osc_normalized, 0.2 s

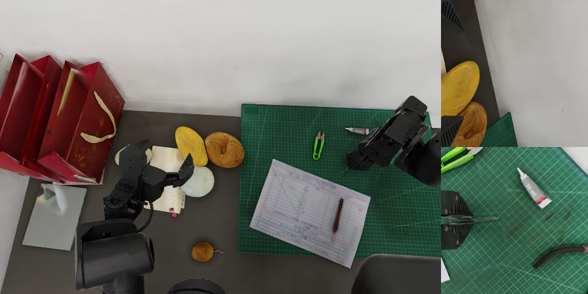R 380 -174 32, 1 0 -100, -65 -76 0, 8. L 371 342 116, 78 -23 -59, -28 -96 0, 108. Camera 131 207 856, 32 1 -95, 5 -100 1

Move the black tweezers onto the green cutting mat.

[0.013, -0.010, -0.037, 0.000, 0.000, 0.000, 1.00, 0.000, 0.000, 0.000, 0.000, 0.000, 0.000, -1.00]
